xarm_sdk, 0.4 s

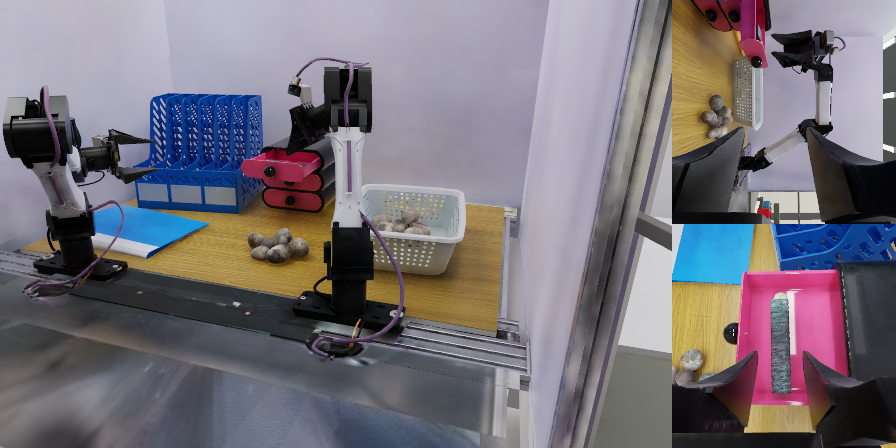R 435 -20 206, -1 89 -46, 100 0 -3, 46. L 220 264 212, 77 -63 0, 1 2 100, 64. Camera -763 -522 493, 89 28 -36, 31 -95 0
right.set_servo_cartesian([434.8, -19.7, 206.2, -175.9, -62.8, 86.1])
right.set_gripper_position(459)
left.set_servo_cartesian([219.8, 263.8, 211.7, 89.8, 1.0, 50.8])
left.set_gripper_position(645)

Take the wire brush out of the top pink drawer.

right.set_servo_cartesian([438.5, -13.3, 188.7, -181.4, -63.9, 91.9])
right.set_gripper_position(463)
left.set_servo_cartesian([219.8, 263.8, 211.4, 89.8, 0.9, 50.8])
left.set_gripper_position(643)
